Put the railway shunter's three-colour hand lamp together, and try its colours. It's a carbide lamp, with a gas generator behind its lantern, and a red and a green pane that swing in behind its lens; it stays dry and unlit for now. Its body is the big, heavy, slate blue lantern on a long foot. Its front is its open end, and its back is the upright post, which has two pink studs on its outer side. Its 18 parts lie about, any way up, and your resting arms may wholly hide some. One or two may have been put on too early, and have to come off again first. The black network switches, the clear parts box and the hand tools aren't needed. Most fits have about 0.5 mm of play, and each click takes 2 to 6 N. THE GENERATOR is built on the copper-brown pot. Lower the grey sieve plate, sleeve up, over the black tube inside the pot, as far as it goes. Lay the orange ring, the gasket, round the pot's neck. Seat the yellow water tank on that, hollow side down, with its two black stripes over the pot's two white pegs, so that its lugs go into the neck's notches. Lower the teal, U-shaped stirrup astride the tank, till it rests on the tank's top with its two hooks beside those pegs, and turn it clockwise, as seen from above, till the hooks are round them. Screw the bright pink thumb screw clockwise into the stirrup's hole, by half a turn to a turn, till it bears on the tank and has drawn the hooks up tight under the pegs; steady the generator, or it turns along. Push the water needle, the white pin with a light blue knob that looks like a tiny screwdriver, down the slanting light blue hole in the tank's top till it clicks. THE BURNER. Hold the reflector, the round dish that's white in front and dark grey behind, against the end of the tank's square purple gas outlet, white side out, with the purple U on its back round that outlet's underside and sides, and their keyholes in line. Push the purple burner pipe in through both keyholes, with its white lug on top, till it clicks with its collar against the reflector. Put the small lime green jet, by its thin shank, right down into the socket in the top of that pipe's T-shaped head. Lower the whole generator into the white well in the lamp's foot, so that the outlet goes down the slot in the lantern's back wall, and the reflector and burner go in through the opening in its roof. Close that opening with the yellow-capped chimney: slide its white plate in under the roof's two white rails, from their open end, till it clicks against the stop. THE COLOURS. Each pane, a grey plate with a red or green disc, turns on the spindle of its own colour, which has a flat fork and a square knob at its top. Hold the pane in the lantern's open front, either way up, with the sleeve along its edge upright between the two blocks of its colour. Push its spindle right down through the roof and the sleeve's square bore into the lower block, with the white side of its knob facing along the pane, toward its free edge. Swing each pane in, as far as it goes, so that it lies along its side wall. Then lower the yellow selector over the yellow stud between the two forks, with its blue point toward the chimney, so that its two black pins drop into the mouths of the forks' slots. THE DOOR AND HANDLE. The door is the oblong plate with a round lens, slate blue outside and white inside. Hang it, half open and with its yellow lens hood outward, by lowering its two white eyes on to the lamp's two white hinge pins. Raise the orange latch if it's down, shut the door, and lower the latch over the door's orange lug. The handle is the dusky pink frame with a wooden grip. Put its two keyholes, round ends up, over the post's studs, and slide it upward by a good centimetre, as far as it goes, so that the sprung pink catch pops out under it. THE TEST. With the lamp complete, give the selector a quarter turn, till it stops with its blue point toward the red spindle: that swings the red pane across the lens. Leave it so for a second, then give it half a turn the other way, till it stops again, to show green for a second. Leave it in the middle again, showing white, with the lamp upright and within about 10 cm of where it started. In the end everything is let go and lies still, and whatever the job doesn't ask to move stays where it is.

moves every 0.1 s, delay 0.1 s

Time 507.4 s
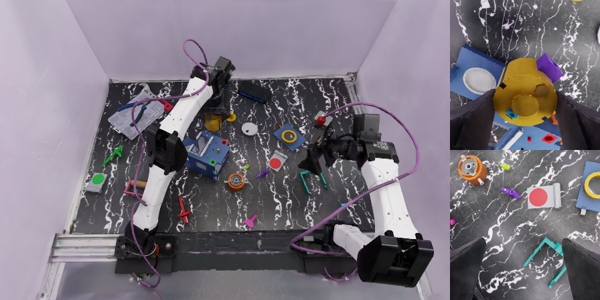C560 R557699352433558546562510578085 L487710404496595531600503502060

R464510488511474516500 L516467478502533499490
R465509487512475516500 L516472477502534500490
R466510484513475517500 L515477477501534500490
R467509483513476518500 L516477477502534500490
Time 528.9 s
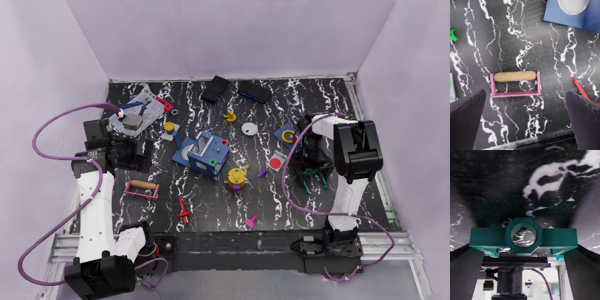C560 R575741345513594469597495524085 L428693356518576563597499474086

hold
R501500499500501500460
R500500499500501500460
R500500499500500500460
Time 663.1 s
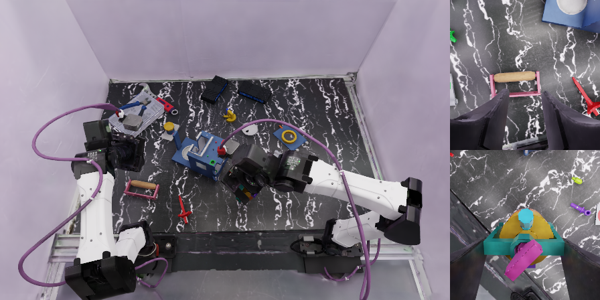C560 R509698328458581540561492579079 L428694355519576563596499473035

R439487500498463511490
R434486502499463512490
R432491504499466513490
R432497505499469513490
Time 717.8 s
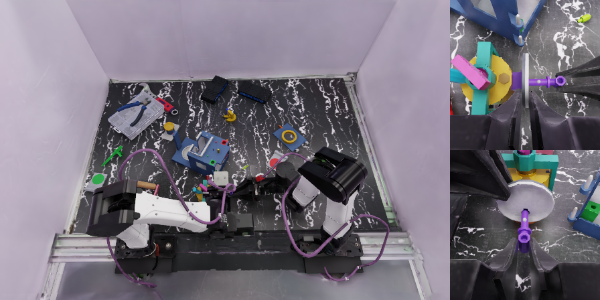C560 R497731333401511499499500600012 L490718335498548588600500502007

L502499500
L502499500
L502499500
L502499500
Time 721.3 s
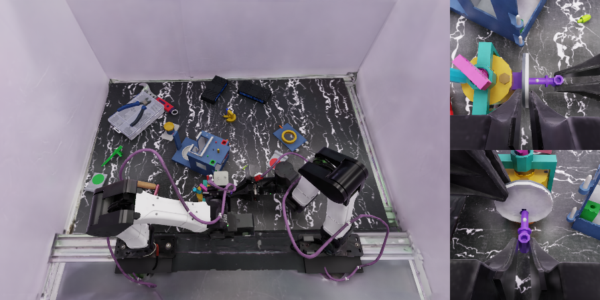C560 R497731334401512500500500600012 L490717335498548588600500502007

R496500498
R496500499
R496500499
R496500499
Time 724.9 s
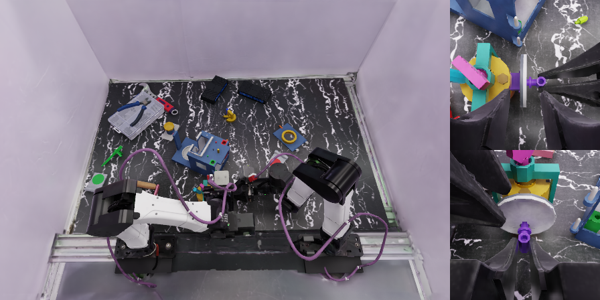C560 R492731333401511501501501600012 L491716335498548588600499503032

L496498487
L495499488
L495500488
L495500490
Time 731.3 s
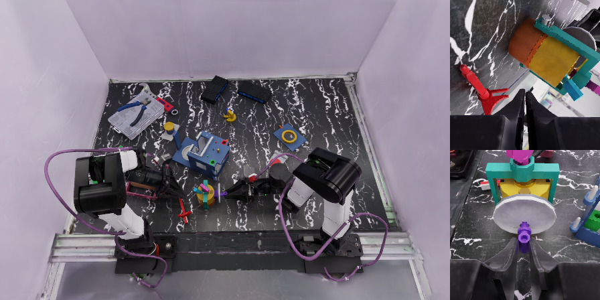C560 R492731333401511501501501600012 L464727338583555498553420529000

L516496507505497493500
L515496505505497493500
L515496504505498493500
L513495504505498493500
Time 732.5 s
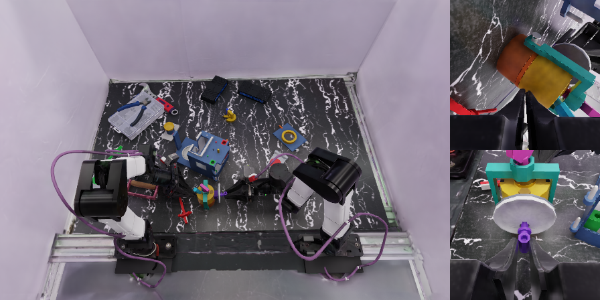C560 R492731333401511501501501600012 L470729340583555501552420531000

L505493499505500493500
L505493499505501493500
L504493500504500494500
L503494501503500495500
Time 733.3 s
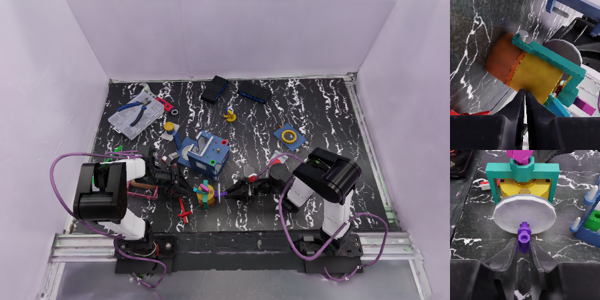C560 R492731333401511501501501600012 L472727339587550504547416527000

hold
R499499500 L500500500
R498499500 L501499500500500499500
R497498499501499501490 L502498499
R497497499 L502497499
R496496499 L502497499500501498500
R495495499 L503496499
R494495499502498502490 L503496499499501497500
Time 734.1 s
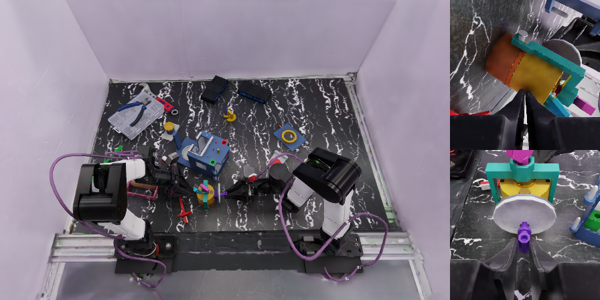C560 R492731333401511501501501600012 L472727339587549504547416527000

R493494499502498502490 L504495499499501497500
R493494499502498502490 L504495499499501497500
R494494499502498502490 L504495499499501497500
R494494499502498502490 L504495499499501497500
R494494500502498502490 L504495499499501497500
R494494499502498502490 L503496499499501497500
R494494500502499502490 L502497499
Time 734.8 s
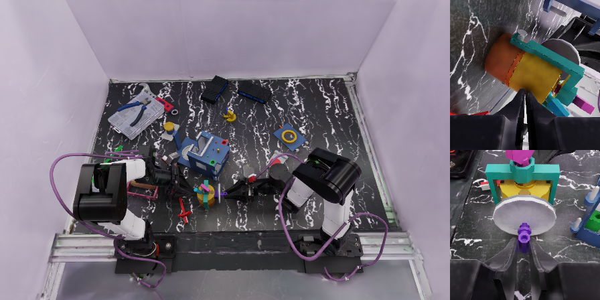C560 R492731333401511501501501600012 L472726339587549504546415527000

R495494501 L501498500
R496495501
R497495501
R497495501
R497495501
R497495501
R497495501
R497495501
R497495501
R497495501
R497495500
R497496500 L501498500500500499500
R497496499 L502497499500500498500
R498497500501500501490 L501498500
R500498502 L500499500500500499500
R500498501
R500498501
R500498501
R500498501
R500498501
R500498501
R500498501
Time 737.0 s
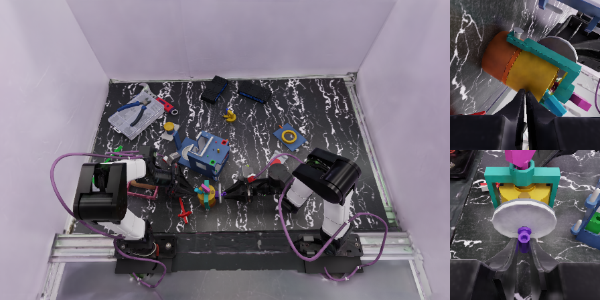C560 R491731333401511501501501600012 L473725339588547503544414527000

R500498501
R500498501
R500498501
R499498501
R500498501
R500498501
R500498501501500501527 L497499500
R499498501501500501527 L494500501
R508499501500500500524 L488499500
R521513496495501494500 L483502501500500504500
R529520495492501491500 L482503500501500505500
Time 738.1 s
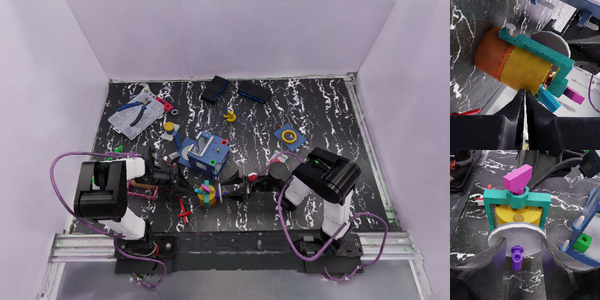C560 R489725335400503500500493600038 L472723339591542503540413528000

R527522494492502491500 L486506498501501506500
R526524495491502491500 L487507495500502507500
R524527493490502490500 L488508495500502507500
R525526493490502490500 L487507497500501507500
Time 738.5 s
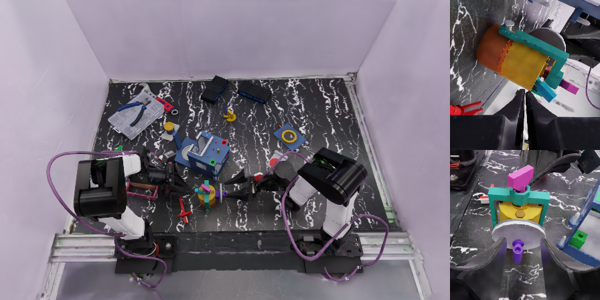C560 R492724335400502499499491600038 L469722340591541504538412528000

R524525494490502490500 L486508497500501507500
R523524493490502490500 L486508496500502507500
R523525493490502490500 L487508496500502508500
R522527493489502490500 L489509495500503508500
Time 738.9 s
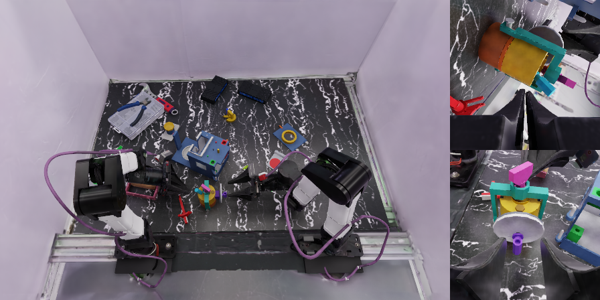C560 R495723335400502499499490600038 L467721340591540505537412528000

R519529493488503489500 L491510494499503508500
R516529492488503489500 L492510494499502508500
R515529492488503489500 L492511495499502508500
R515529492488503489500 L492511496499502508500
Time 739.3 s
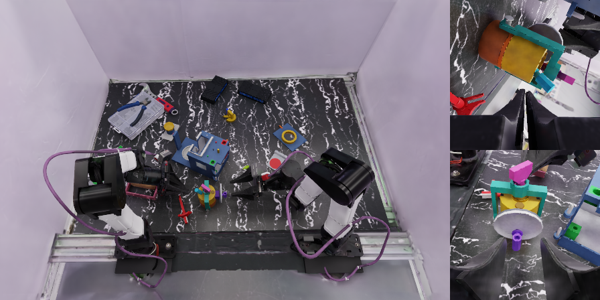C560 R497723336400502499499489599038 L466720340592540504537411527000

R514531492487503489500 L493511496499502508500
R513529493488502490500 L493511496499502508500
R508522496490502492500 L494511496499502508500
R505517498492502494500 L495509497499502507500
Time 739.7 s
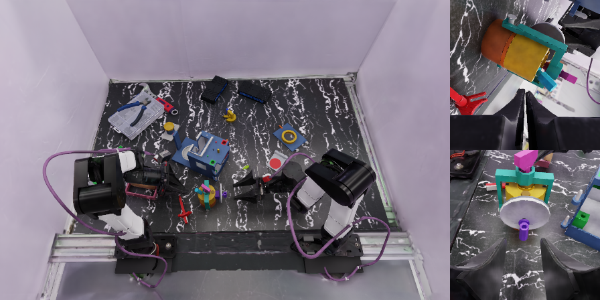C560 R500726334400506500499494600038 L465721339591541504539412527000

R503514498494501495500 L496507498499501505500
R502510498496500496500 L498504499499501503500
R501507499497500497500 L499502499
R501504500
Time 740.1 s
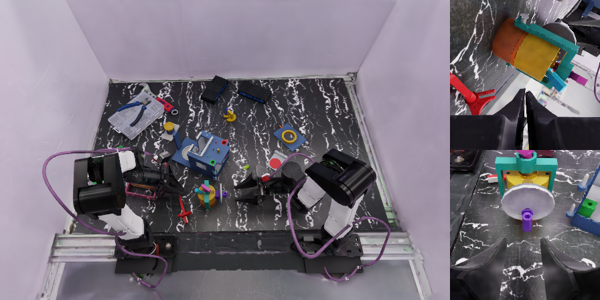C560 R501729333401510500500499600038 L464723339589546502544414527000

hold
R499498501
R499497501
R499497501
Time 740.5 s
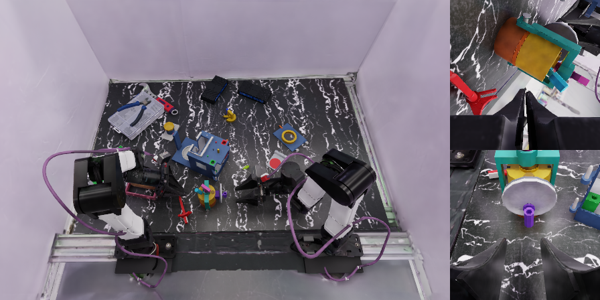C560 R501730332401512500500501600038 L464723339588547502544415527000

R499498501
R499498501
R499498501
R499498501
R499498501
R499498501
R503498508494503498489
R506499514486506495489
R506501520480508492492
R502504522475509491500
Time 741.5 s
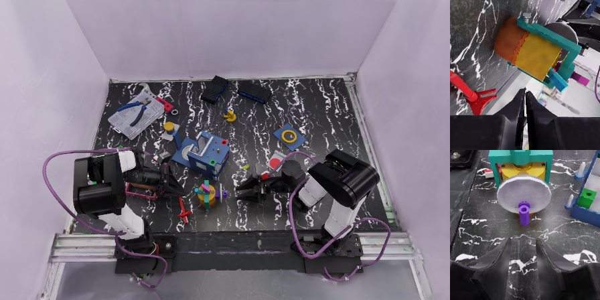C560 R502730334401513501502503600027 L464723339588547502544415527000

R500510518470510490500
R500515515467511489500
R501515514467512489500
R500511516468512490500
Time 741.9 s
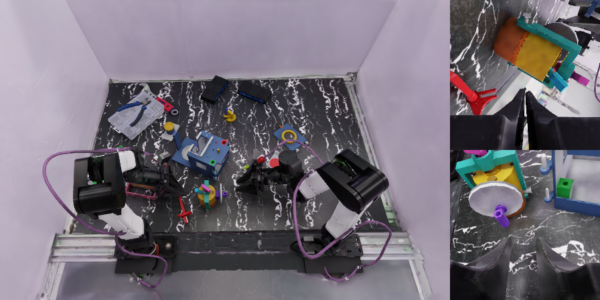C560 R502729340402520508512520597027 L464723339588547502544415527000

R500509516469513491500
R500508515469513491500
R501508514469514491500
R501508513469514491500
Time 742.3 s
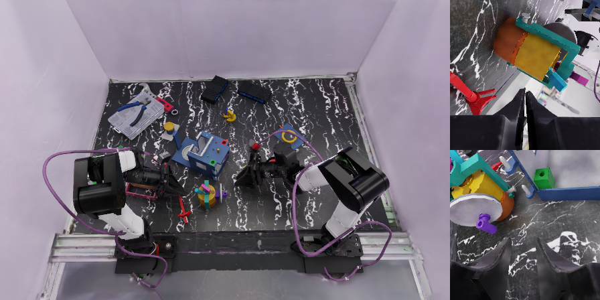C560 R502731345406531513526544586027 L464723339589546502544414527000

R501508513470515491500
R502508512470515491500
R502508512470516490500
R503508512470516490500
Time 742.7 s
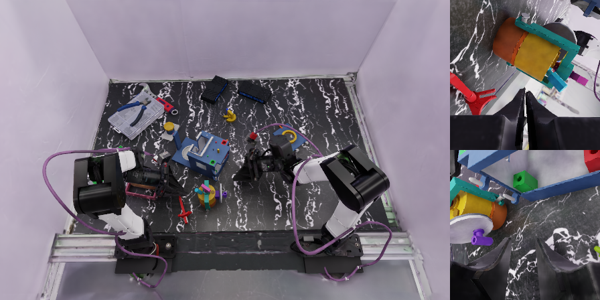C560 R501730349410539517538558572027 L464723339589546502544414527000

R503509511469517490500
R504510509469517490500
R504511508469518490500
R505511507470518490500
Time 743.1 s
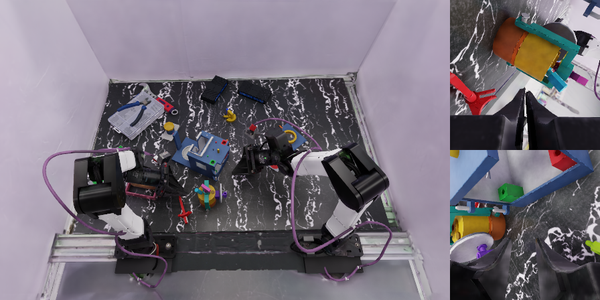C560 R500729353415549519552568552027 L464723339589546502544414527000

R505509507471518490500
R506508508471519489500
R506508507472519489500
R507508507472520489500
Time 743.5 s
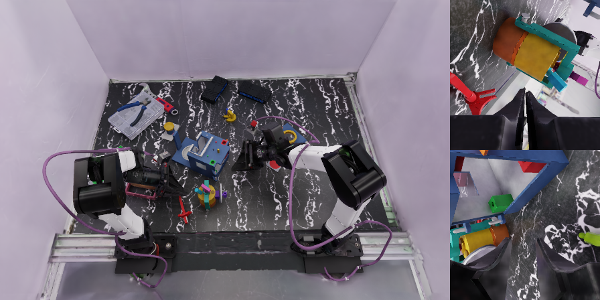C560 R500729357423560520563573527027 L464723339589546502544414527000

R508508505472520489500
R509508504472521488500
R509507504473521488500
R509507503474522488500
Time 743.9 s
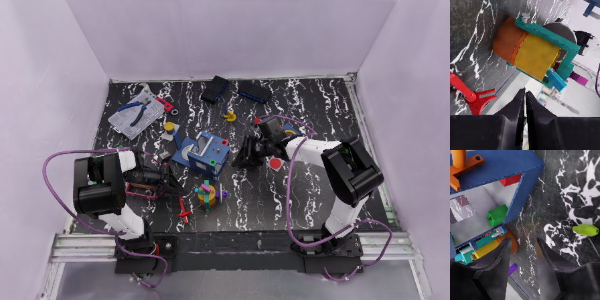C560 R500728361433571519572569498027 L464723339589546502544414527000

R510507502474522488500
R512507501474523487500
R512506501475523487500
R514506501476523486500
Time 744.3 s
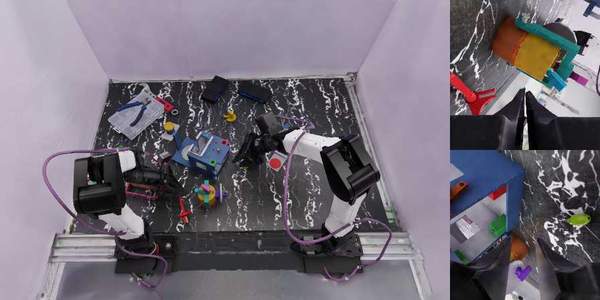C560 R501727363441579516576561476027 L464723339589546502544414527000

R515506499476524486500
R516506499476524485500
R517506497477524485500
R517506497478524484500
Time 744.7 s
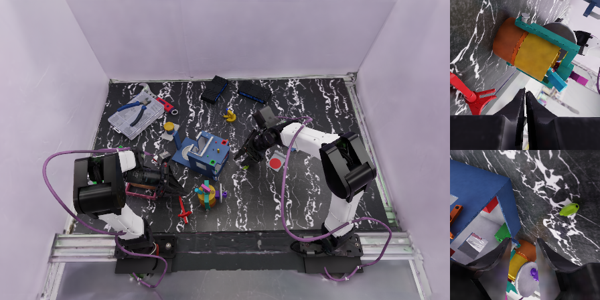C560 R502727367453587513574547452027 L464723339589546502544414527000

R519506495479525483500
R520506494479525482500
R521507493480525482500
R520508492481524482500
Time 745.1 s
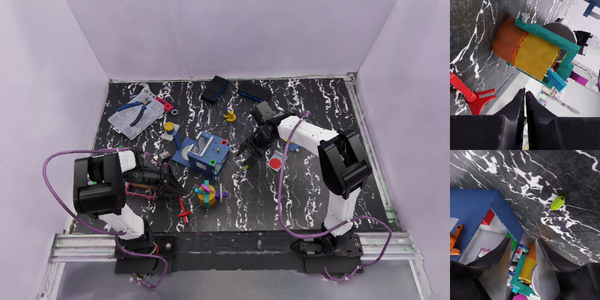C560 R505726370467594507566529430027 L464723339589546502544414527000

R518508490484519485500
R516510490486516487500
R514511489488514488500
R513512490489513488500
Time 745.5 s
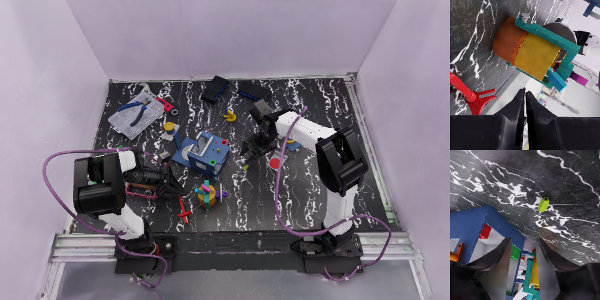C560 R508728370477597502557516419027 L464723339589546502544414527000

R512512492489513488500
R511510493491511490500
R509507493492509492500
R508505492493506494500
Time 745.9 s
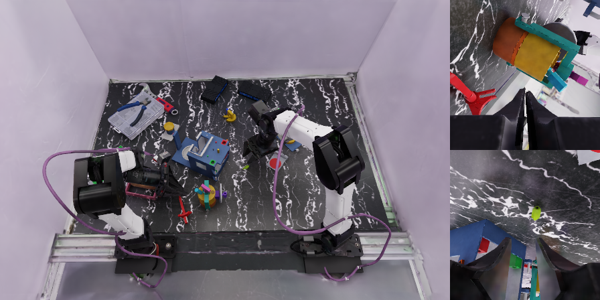C560 R510730371484599499550507414027 L464723339589546502544414527000

R506504492494504495500
R505504492494504495500
R505504492495503495500
R505503494495503496500
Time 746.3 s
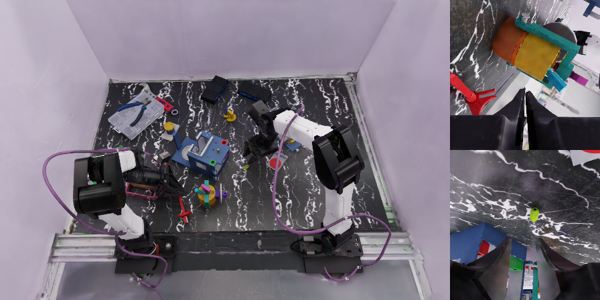C560 R510731371485599498547505412027 L464723339589546502544414527000

R504503494497502497500
R502501496
R500500498
hold
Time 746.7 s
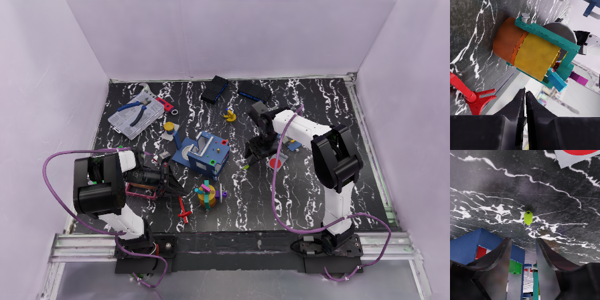C560 R512732370489599495544500410027 L464723339589546502544414527000

hold
hold
R498506498
R498513498499499501500
R498518497
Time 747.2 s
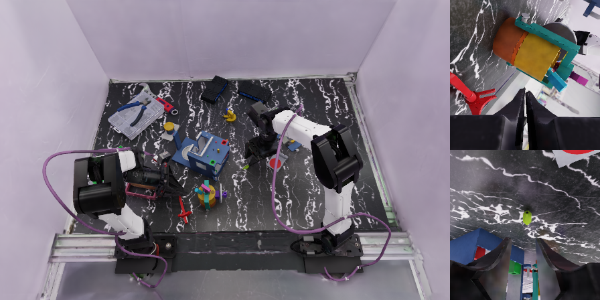C560 R512732370489599495545500411027 L464723339589546502544414527000

R499522496
R499522495
R498516497
R498513498
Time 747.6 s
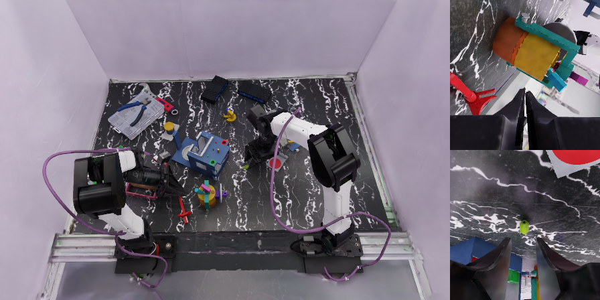C560 R512736369490599493545499411027 L464723339589546502544414527000

R498513499
R499516497
R499517497
R499516496
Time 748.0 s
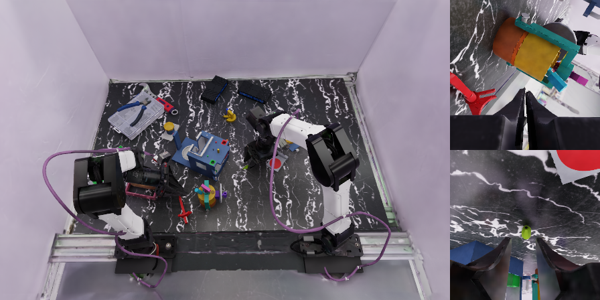C560 R511738369489599494545499411027 L464723339589546502544414527000

R499512497
R499509497
R500507497
R500507497
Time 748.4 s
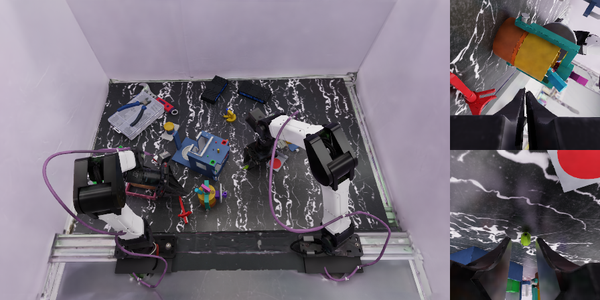C560 R511740369489599494545500411027 L464723339589546502544414527000

R500506497
R500504498
hold
hold
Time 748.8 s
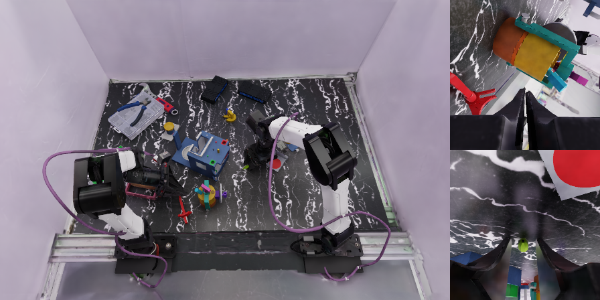C560 R511742369489599493545499411027 L464723339589546502544414527000

hold
hold
R500499500500499500473
R500499500500499500473
R500499500500499500483
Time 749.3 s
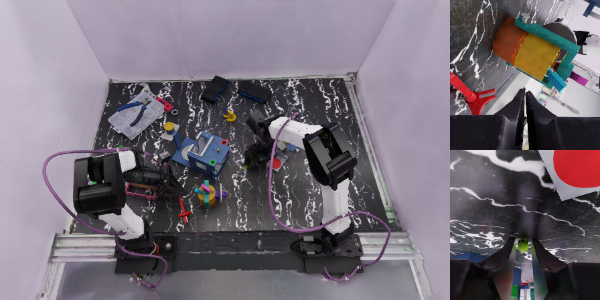C560 R511742369489599493545499411013 L464723339589546502544414527000

R500499500500499500490
R500499500500499500490
R500499500500499500490
R500492500
R501485500500500500490
R500477501
R499470502
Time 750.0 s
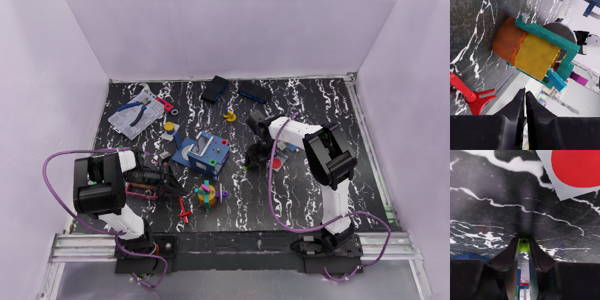C560 R512742368490599493545498411010 L464723339589546502544414527000

R498471505
R498475504503500501490
R499480503503500501490
R498481504503500502490
